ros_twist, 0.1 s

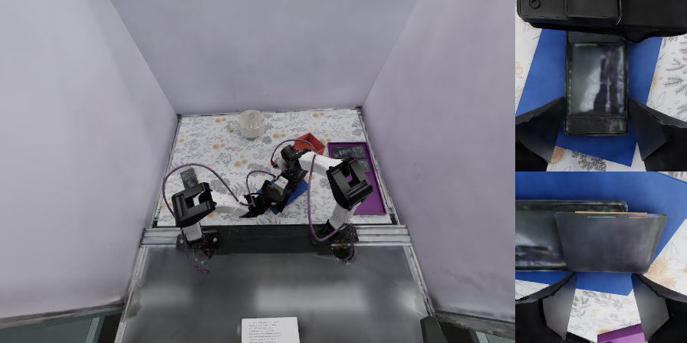R 255 -168 23, 10 10 -99, 80 -60 2, 65. L 192 -69 25, 63 -51 -59, -63 -78 0, 76. Camera -179 -20 952, 49 4 -87, -3 -100 -6

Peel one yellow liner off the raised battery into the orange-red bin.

right_twist: {linear: {x: -0.001, y: -0.004, z: 0.000}, angular: {x: -0.01, y: -0.02, z: 0.02}}
right_gripper: {position: 0.064}
left_twist: {linear: {x: 0.002, y: 0.005, z: 0.000}, angular: {x: 0.00, y: 0.00, z: 0.00}}
left_gripper: {position: 0.057}
